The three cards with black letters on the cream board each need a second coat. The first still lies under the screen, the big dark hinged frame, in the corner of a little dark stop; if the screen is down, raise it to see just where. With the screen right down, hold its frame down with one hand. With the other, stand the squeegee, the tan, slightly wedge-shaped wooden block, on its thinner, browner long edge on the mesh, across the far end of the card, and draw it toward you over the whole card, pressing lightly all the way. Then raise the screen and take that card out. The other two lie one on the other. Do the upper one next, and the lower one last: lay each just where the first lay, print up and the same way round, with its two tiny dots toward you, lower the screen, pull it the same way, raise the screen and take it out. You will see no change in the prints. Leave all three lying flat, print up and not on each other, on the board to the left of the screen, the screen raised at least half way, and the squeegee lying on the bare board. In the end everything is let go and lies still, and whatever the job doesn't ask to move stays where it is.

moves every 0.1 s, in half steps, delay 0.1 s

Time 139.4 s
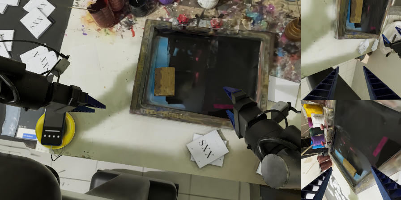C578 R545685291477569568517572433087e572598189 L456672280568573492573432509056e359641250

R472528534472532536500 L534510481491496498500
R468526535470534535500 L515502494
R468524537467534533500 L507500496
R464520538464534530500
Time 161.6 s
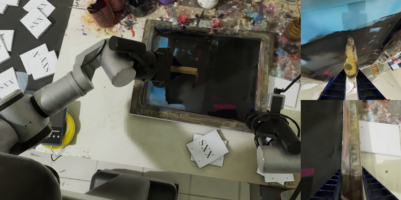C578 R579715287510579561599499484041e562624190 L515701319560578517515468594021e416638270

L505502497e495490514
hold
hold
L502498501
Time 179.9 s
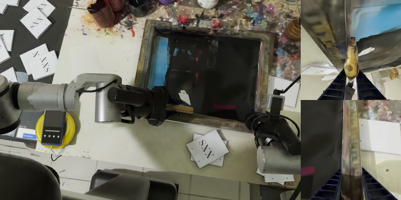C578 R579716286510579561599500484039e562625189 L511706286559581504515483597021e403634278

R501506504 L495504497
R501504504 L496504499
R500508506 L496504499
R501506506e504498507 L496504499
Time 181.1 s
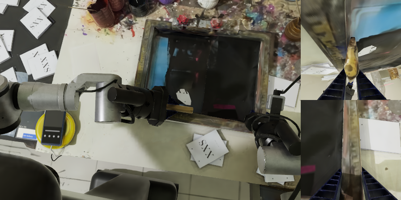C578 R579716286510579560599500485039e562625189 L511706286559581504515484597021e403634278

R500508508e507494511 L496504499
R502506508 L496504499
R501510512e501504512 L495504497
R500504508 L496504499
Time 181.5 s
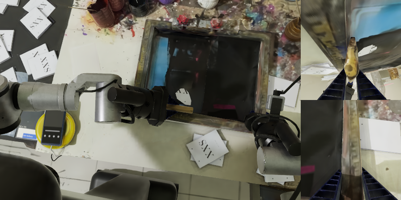C578 R579716285509579560599500485039e562625189 L511706286559581504515483597021e403634278

R501508512e501502512 L496504499
R501506510e502500510 L496504499
R502508514e501504512 L496504499
R502506514e501504510 L496504499
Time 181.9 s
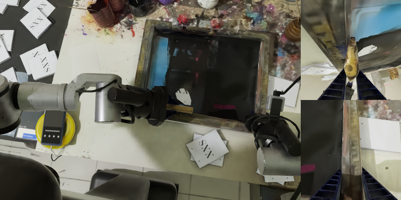C578 R579716285509580560599500485039e562624189 L511706286559581504515483597021e403634278

R501504512 L496504499
R502508514 L496504499
R502504508 L496504499
R501506510 L496504499
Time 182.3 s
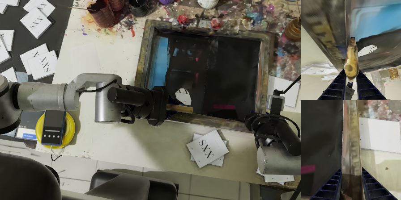C578 R579716286509579560599500485039e562624189 L511706286559581504515483597021e403634278

R500506508e501500506 L496504499
R501506510e502502508 L496504499
R501508512e500504508 L496504499
R500504508 L496504499
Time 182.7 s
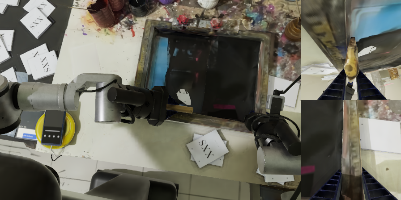C578 R579716286509579560599500485039e562624189 L511706286559581504515483597021e403634278

R500506506 L496504499
R501504504 L496504499
R500506506 L496504499
R500506506e500502506 L496504499
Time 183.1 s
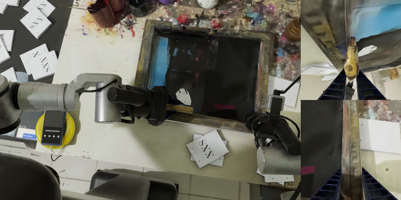C578 R579716286510579560599500485039e562624189 L511706286559581504515484597021e403634278

R500506506 L496504499
R500508508e502502508 L496504499
R500504506 L496504499
R500506506 L496504499
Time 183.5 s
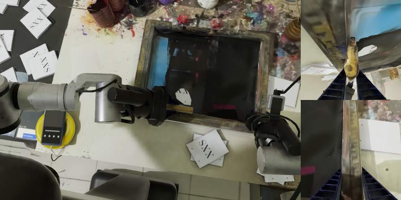C578 R579716286510579560599500484039e562625189 L511706286559581504515484597021e403634278

R501504504 L496504499
R500506506e504498507 L496504499
R499504504 L496504499
R500506506e504496509 L496504499
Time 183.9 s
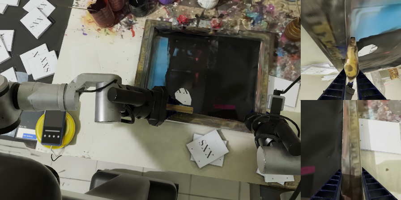C578 R579716286510579560599500484039e562625189 L511706286559581504515484597021e403634278

R501504504e506494507 L496504499
R500508508e507496511 L496504499
R501504506 L496504499
R500508508e502500510 L496504499
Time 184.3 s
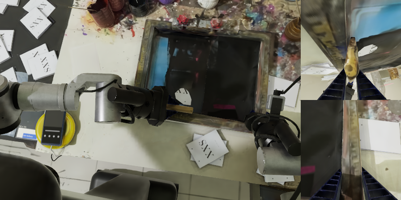C578 R579716286510579560599500484039e562625189 L511706286559581504515484597021e403633278

R501504506 L496504499
R500508506e504498509 L496504499
R499504504e506496507 L496504499
R501506504e506496509 L496504499
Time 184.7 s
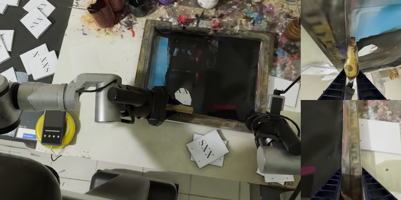C578 R579716286510579561599500484039e562625189 L511706286559581504515484597021e403633278

R501504504 L496504499
R499506504 L496504499
R499504504 L496504499
R500506506 L496504499
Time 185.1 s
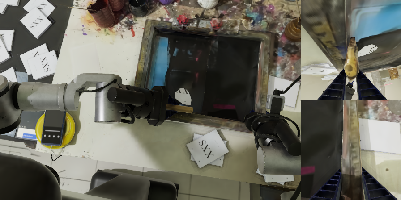C578 R579716286510579560599500484039e562624189 L511706286559581504515484597021e403633278

R501504504 L496504499
R500508508e500502508 L496504499
R501504506 L496504499
R500506506 L496504499
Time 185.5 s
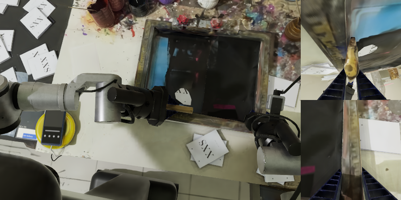C578 R579716286509579560599500485039e562625189 L511706286559581504515484597021e403633278

R501504506 L496504499
R500506506 L496504499
R499504504 L496504499
R500508508e502500510 L496504499
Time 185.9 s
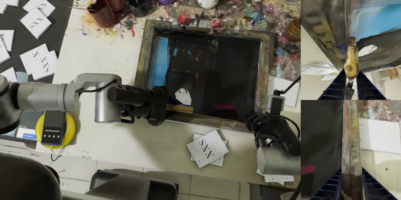C578 R579716286510579560599500485039e562625189 L511706286559581504515484597021e403633278

R501504506e504498507 L496504499
R500508508e504498509 L496504499
R500504506 L498504499
R501508510e496508507 L496492499
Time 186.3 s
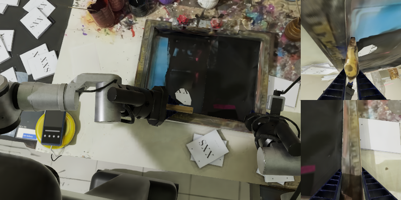C578 R579715285510579560599500485039e562625189 L511706286559581504515484597021e403633278

R501510512e496510509 L496480501
R501506510 L494452508506498499490
R500510508e498508507 L493430514511494493490
R501504506 L475422529519480485490
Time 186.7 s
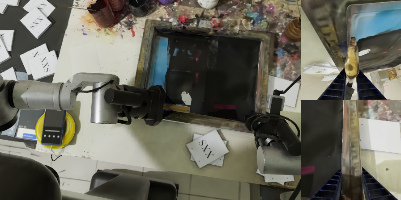C578 R579716286509579560599500484039e562625189 L508702287557582507514482597021e401632279

R500500500 L500500500500500500490
R500500500 L500500500500500500490
L504470530513490493490
L499478513505496495490
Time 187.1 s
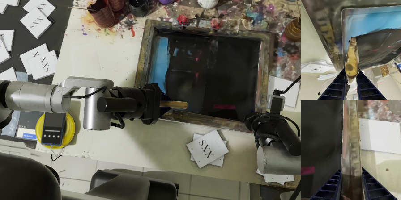C578 R579716286509579561599500484039e562625189 L505699290558580515508477597021e397632279

L509486502
L509486504
L510486506
L510484506
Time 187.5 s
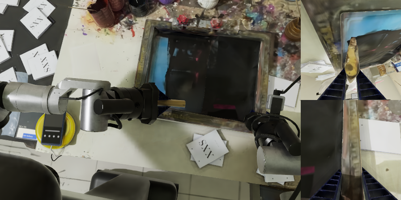C578 R579716286510579561599500484039e561625189 L504698290558580516507476597021e395633279

Re500500500 L509488504
Re500500500 L505494503
Re500500500 L502496501
Re500500500
